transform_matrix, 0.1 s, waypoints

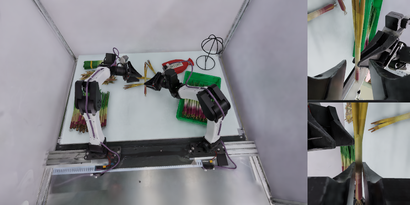R 390 38 130, 55 75 -36, -1 -43 -90, 12. L 431 90 145, 17 -89 -43, 3 -43 90, 42. Camera -169 13 963, 45 -1 -89, -5 -100 -1
right matrix: 0.837 -0.008 0.548 0.390 -0.498 -0.427 0.755 0.038 0.228 -0.904 -0.361 0.130; gripper: 0.012
left matrix: 0.984 0.029 0.175 0.431 0.170 -0.427 -0.888 0.090 0.049 0.904 -0.425 0.145; gripper: 0.042

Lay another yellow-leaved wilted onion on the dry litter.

right matrix: 0.837 -0.020 0.547 0.390 -0.500 -0.435 0.749 0.038 0.223 -0.900 -0.374 0.128; gripper: 0.010
left matrix: 0.983 0.021 0.182 0.430 0.173 -0.431 -0.885 0.080 0.060 0.902 -0.428 0.140
